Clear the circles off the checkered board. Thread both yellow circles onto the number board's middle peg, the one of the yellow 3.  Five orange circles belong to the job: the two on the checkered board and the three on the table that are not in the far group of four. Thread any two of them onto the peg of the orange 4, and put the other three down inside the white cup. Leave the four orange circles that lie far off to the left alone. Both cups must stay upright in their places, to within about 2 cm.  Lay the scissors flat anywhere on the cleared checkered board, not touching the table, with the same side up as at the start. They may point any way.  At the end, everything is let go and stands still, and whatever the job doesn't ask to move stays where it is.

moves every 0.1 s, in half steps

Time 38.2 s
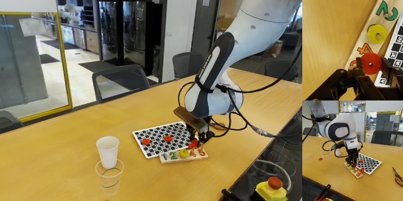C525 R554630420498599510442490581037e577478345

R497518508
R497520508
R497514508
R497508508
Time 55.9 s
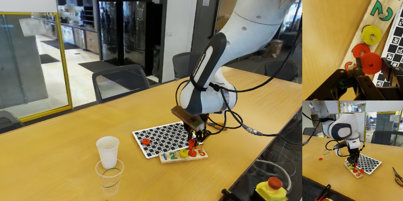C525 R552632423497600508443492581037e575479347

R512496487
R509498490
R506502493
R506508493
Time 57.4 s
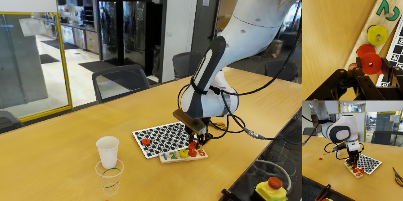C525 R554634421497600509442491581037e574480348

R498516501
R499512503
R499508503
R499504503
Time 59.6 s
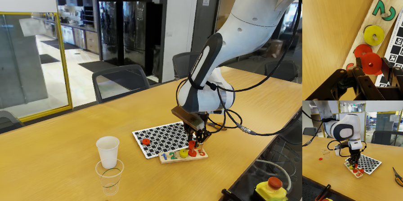C525 R553633423497600504443495582037e574480349

R507484491
R508490493
R506496493
R505496492
R503494492
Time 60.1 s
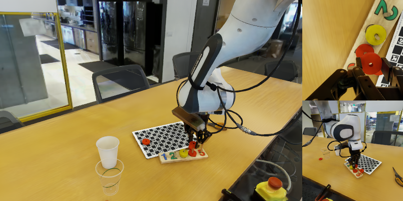C525 R553634422497600503442496582037e574481350

R502490495
R500488496
R501488497
R501488497
R501488497
R500488496
R500488496
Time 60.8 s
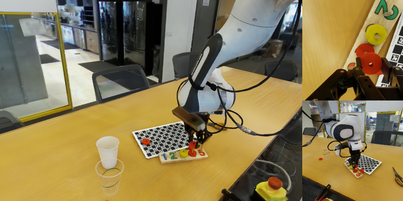C525 R553634423497600503442496582037e574480350

R500490494
R502494493
R503498492
R504500494
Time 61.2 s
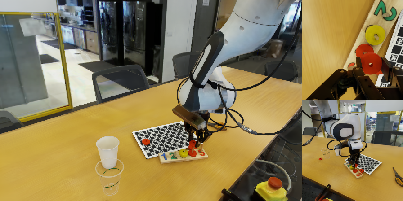C525 R553633422496600503442496582037e575480349

R503502497
hold
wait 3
R501504504503500501490
R501508504
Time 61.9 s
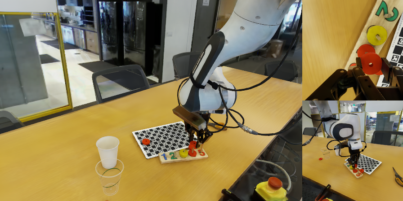C525 R554633421497600503442496582037e575480349

R501512504
R500516504
R498520505
R496524506
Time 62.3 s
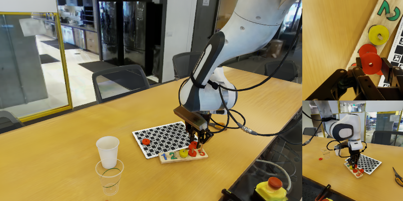C525 R554633421496600502442496582037e576480349

R495522508
R495520510
R495518510
R496518512
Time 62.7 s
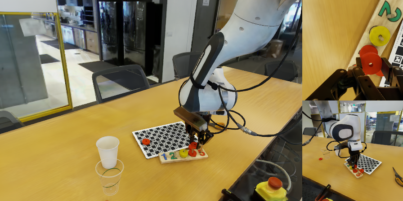C525 R554634421496600502442496582037e575480349

R496516512
R497516510
R498512507
R498506507
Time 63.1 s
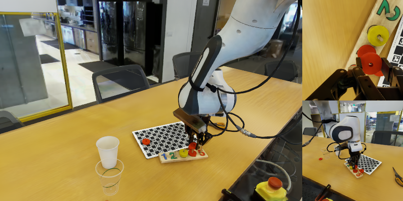C525 R554635422496600504442494582037e574481351

R499504503
R500504500
hold
R499496503
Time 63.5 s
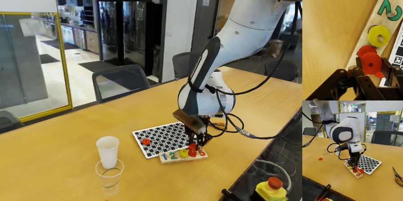C525 R554637422496600504442495582037e574482351

R499494503
R498494501
R500496500
R499496498
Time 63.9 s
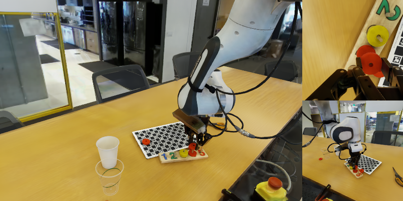C525 R554636422496600504442495582037e574482351

R499496498
R499496498
R499510498
R499522498
R499528498
R500532500
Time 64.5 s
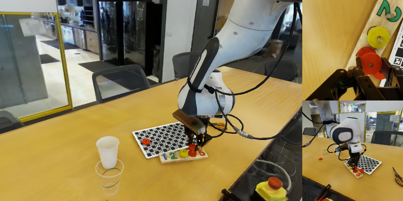C525 R553637422495600503443495582037e573482352

R501528504
R500524504
R498518507502500499515
R498512507502500499515
